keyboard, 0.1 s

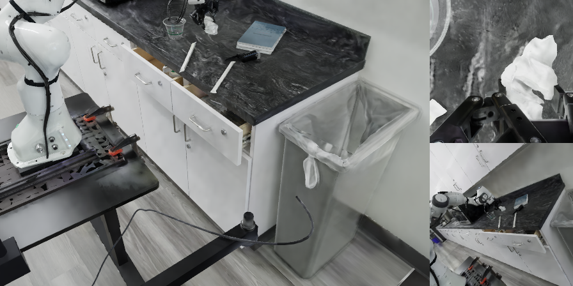R -28 701 1631, 20 94 29, 78 -33 54, 50. Camera 762, 0 65 76, 100 0 0

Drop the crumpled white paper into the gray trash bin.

> d13 r11 s20 k1 q3 l2 x40
